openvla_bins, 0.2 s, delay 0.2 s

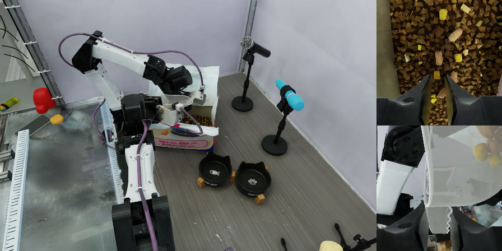R -150 -85 819, 14 -57 81, 11 82 56, 26. L -27 -28 1038, 48 65 59, -12 71 -70, 15. Camera 843, 0 -70 -72

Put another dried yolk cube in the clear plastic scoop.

128 128 128 128 128 128 0 128 128 128 128 128 128 48
